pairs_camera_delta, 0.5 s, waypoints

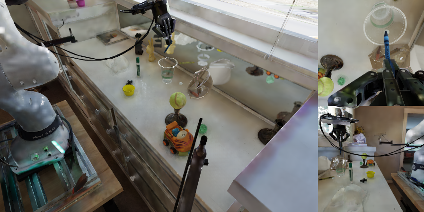R 44 -289 840, 28 84 47, 68 -51 52, 7. Camera 587, 0 -73 -69

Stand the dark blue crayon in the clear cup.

position x=+5 y=+52 z=+56 rotation rx=-0.4 ry=-1.2 rz=-0.1 grip=-7
